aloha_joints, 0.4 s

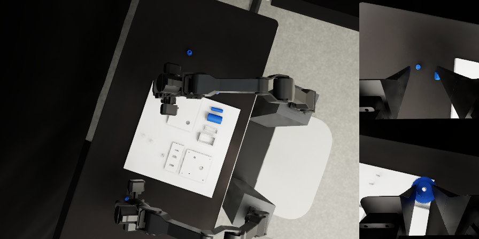R joints 18 127 110 -37 0 1, 540 -73 109, 54 17 -82, 30 -95 0, 29. L joints 13 120 88 -26 0 -3, 504 369 61, 51 12 -85, 28 -96 3, 57. Camera 414 40 1196, 2 -4 -100, -93 -38 0
[0.233, 2.096, 1.535, -0.455, -0.001, -0.058, 0.66, 0.322, 2.225, 1.912, -0.652, 0.009, 0.009, 0.34]

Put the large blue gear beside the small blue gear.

[0.233, 2.096, 1.535, -0.455, -0.001, -0.058, 0.66, 0.321, 2.225, 1.921, -0.664, 0.009, 0.009, 0.22]
